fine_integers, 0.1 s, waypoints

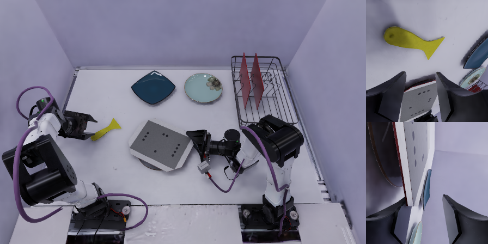R 279 -10 65, 15 98 -16, 2 16 99, 44. L 302 394 90, 48 -8 -87, 86 -15 49, 44. Camera -129 14 855, 52 1 -85, 3 -100 1
27933,-967,6495,1705,23164,19670,4389,30221,39385,8979,20778,17502,4547,4396

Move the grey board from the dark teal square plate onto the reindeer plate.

28032,-834,4452,1884,23984,18747,4937,30243,39442,8962,20657,17576,4631,4432
